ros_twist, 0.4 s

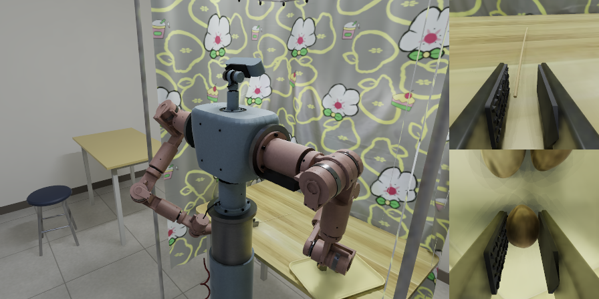R 271 -233 20, -21 -12 -97, -59 -78 22, 22. L 279 156 15, 97 -14 -19, -15 -99 0, 22. Camera -629 -745 834, 59 74 -33, 78 -62 0

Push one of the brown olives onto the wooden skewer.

right_twist: {linear: {x: 0.000, y: 0.000, z: 0.000}, angular: {x: 0.00, y: 0.00, z: 0.00}}
right_gripper: {position: 0.019}
left_twist: {linear: {x: 0.015, y: 0.012, z: -0.004}, angular: {x: 0.00, y: 0.01, z: -0.15}}
left_gripper: {position: 0.022}
